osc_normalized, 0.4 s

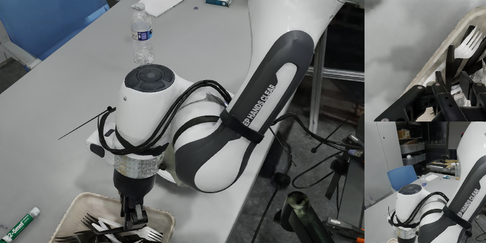R 584 286 53, 14 13 -98, -69 72 0, 30. Camera 309 618 732, 30 -65 -70, -91 -42 0

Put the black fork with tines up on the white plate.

[0.000, 0.003, 0.003, 0.000, 0.000, 0.000, 0.31]
